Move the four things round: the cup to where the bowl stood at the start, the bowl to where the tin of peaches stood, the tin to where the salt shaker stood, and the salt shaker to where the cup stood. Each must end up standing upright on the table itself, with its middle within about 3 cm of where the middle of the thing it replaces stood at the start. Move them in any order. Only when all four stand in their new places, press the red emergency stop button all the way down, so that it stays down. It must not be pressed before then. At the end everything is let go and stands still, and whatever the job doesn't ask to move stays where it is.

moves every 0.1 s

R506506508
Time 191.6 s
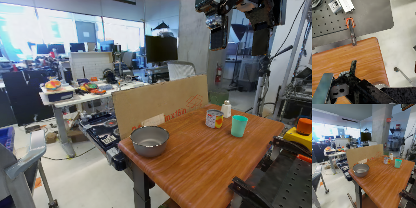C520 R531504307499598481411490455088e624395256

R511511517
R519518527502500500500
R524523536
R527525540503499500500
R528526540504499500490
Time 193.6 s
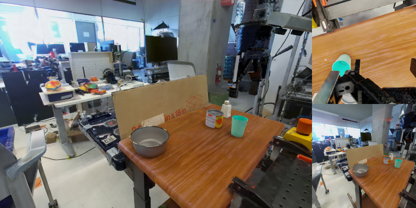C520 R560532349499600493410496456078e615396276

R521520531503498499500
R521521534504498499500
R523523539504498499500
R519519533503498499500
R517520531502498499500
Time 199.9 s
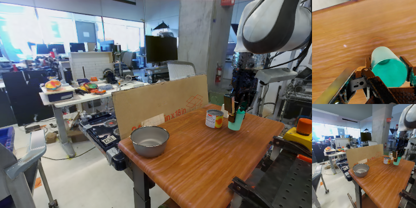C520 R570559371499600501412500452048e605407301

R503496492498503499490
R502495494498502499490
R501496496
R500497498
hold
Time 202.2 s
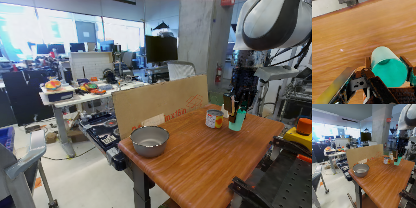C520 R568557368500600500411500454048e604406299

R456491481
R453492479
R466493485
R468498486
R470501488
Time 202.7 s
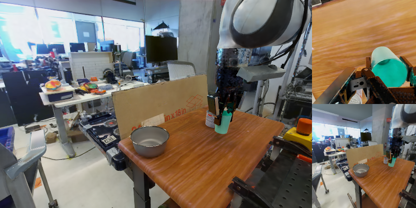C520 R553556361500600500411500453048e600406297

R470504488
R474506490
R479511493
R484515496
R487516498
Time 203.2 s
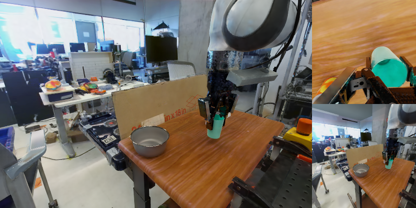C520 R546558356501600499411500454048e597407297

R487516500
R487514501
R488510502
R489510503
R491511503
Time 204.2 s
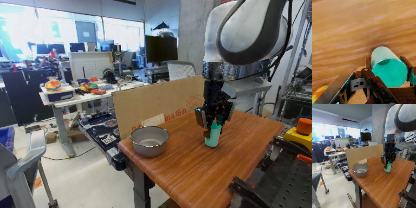C520 R545564356502600499411501454048e593411300

R492503503
R494503502
R496502502
R499502501500501501531
R500501501500500500531
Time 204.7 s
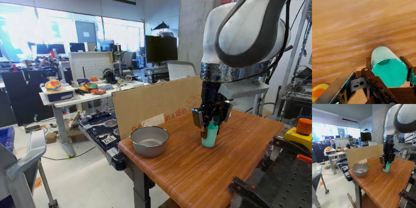C520 R543565356500600500411500454051e592412301

R501500501500500500531
R501500500500500500523
R501499500500500500515
R501499500500500500506
hold
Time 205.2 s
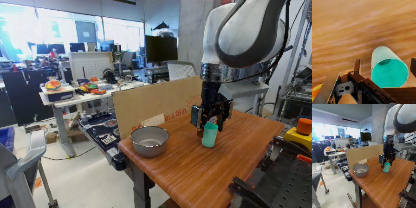C520 R543565356500600500411500454078e593411300

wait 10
R501489500
R501478500
R503458502
R506441503
R517435514
R526436524
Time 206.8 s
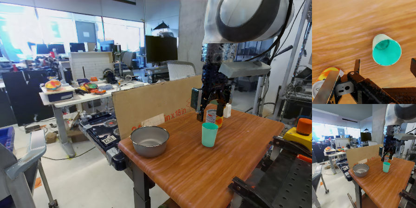C520 R543550361499600501410500456078e598406295

R533455532498498499488
R535473535498497499488
R533488535498497499489
R530497535497496499500
R527501536497496499500
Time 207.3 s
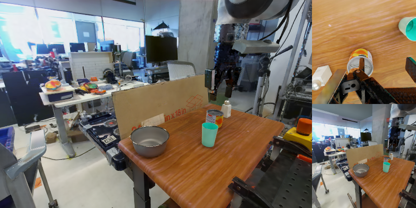C520 R556540375500600503410501456066e605403294

R525503538497496500500
R516505527496497500500
R515505528496497500500
R515505529496497501500
R519504535496496501500
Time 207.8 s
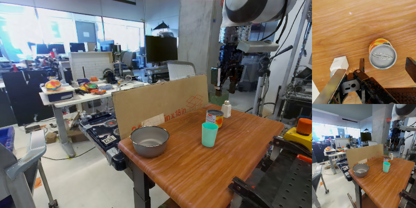C520 R565540387501600503411502455066e606406299

R514504527496497501500
R515504529496497501500
R515505530496497501500
R517505534496497502500
R512505527497497502500
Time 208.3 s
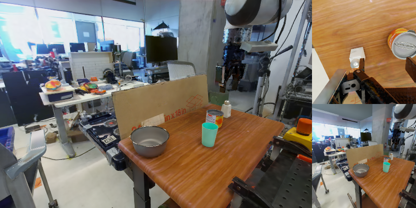C520 R573540399501600503411503454066e607409305

R511509526497497502500
R509511522496497501500
R507512520496497501500
R506512519496497502500
R504511517497497502500
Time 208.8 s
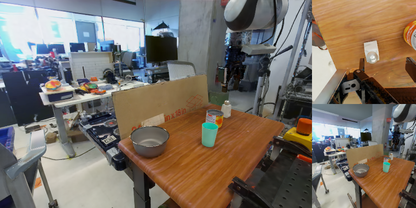C520 R578542407502600503411503454066e607412310

R502509511497497502500
R499509507497497502500
R497510505497498502500
R497511504497498502500
R497512504497498502500
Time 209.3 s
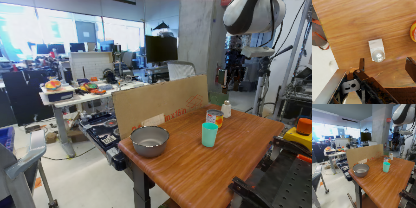C520 R580545410502600502411503454066e607415313

R498513505497497502500
R498512505497497502500
R497510504498497502500
R496507503498498502500
R495505502498498502500
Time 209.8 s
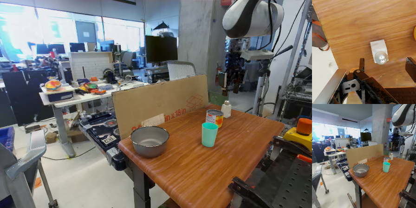C520 R581547411502600501411503454066e606416315

R495504502498498503500
R495503502498498503500
R495504501498497502500
R497503501498497501500
R498503500
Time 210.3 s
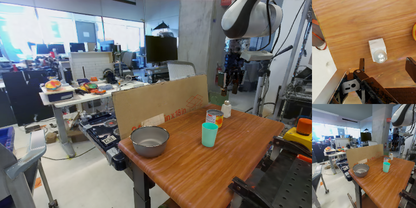C520 R580548411500600501412500452066e606417316

R498501499
hold
R499499499
hold
hold
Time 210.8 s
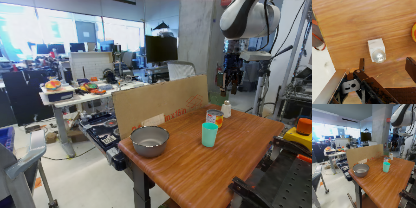C520 R579548411500600500413500451066e605418316

hold
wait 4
R500506504500497500500
R501513509500493500500
R501525509500487500500
R501535509501483501500
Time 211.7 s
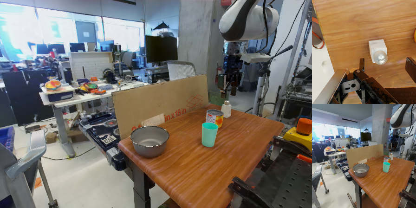C520 R580551412501600499417500445066e605419318

R501540507501487501500
R500541506502492501500
R500533504502496501500
R499525503503498501500
R498514504503499502500
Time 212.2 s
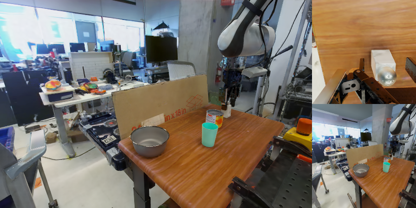C520 R581564411502600497422500438066e604425323

R498506505503499502500
R498502505503499502500
R498501505503499502500
R498501505503499502500
R498501505
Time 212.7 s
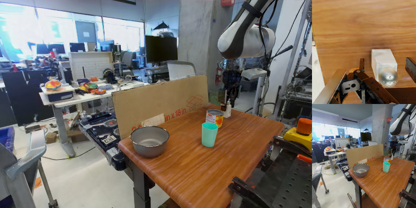C520 R580565411501600499422500438066e604426323

R499501503502500501460
R500502501501500500460
R501502499500500500460
R501501498500500499460
R501500499500499499460
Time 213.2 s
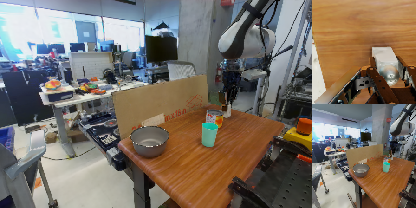C520 R580565412500600500422499438033e605426324

R501500499500500499465
R501499499500500500470
R501499499500500500470
R501499499500500500470
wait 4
R501490499
R500480498
R500468495
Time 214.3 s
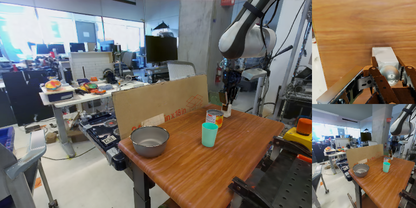C520 R580564413500600501422500437030e605425323

R498457491
R499464490
R499474489
R499486490
R499493491497501499490
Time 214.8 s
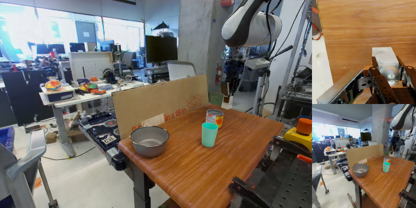C520 R580555412499600502423501437030e607420319

R499496493497501499490
R499496494
R498495496
R498495498
R498496500
